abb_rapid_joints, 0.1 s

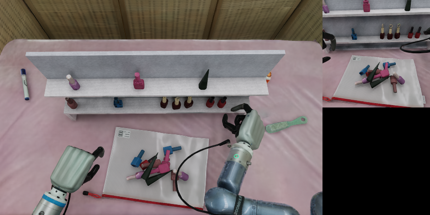R joints 47 -101 31 -97 -15 101 -19, 481 -235 148, 76 59 -27, 63 -77 9, 20, tips -26 96 110, -47 120 133, -43 80 86, -55 81 70, -70 83 57. L joints -21 -83 -2 -112 85 75 45, 323 156 156, 24 -51 -83, 83 -33 44, 24, tips 5 94 118, 22 119 139, 25 80 89, 38 82 73, 54 83 61. Camera 222 -27 857, 36 1 -93, 2 -100 0
T_ROB_R: MoveAbsJ [46.6,-101.2,30.7,-96.9,-14.9,101.0,-18.8], vmax, fine, tool0;
T_ROB_R: g_MoveTo 20.1;
T_ROB_R: Set_thumb [-26.2,96.3,109.7];
T_ROB_R: Set_index [-47.1,119.5,133.0];
T_ROB_R: Set_middle [-43.4,80.3,85.7];
T_ROB_R: Set_ring [-55.1,81.3,70.0];
T_ROB_R: Set_little [-70.2,82.7,57.5];
T_ROB_L: MoveAbsJ [-20.6,-83.4,-2.5,-111.8,85.4,75.5,45.2], vmax, fine, tool0;
T_ROB_L: g_MoveTo 23.6;
T_ROB_L: Set_thumb [5.2,93.6,117.6];
T_ROB_L: Set_index [21.9,118.7,138.8];
T_ROB_L: Set_middle [25.1,80.5,89.2];
T_ROB_L: Set_ring [38.5,81.7,72.6];
T_ROB_L: Set_little [54.0,82.7,61.4];

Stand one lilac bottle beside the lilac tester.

T_ROB_R: MoveAbsJ [43.2,-94.5,20.4,-102.2,-22.9,95.5,-18.2], vmax, fine, tool0;
T_ROB_R: g_MoveTo 27.7;
T_ROB_R: Set_thumb [-26.1,96.4,109.4];
T_ROB_R: Set_index [-47.1,118.9,132.9];
T_ROB_L: MoveAbsJ [-26.8,-91.8,-4.8,-110.3,79.7,71.2,55.1], vmax, fine, tool0;
T_ROB_L: g_MoveTo 21.6;
